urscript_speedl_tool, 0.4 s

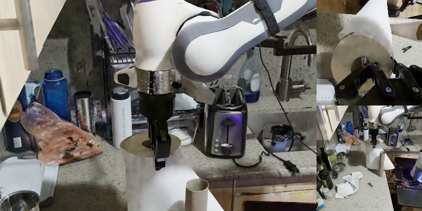R 1 455 724, 2 100 0, 19 -1 -98, 31. Camera 744, 0 41 91, 100 0 0

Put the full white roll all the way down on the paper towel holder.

speedl(in_tool([-0.001, 0.000, 0.008, -0.01, 0.00, 0.00]), a=5)
rq_move(254)
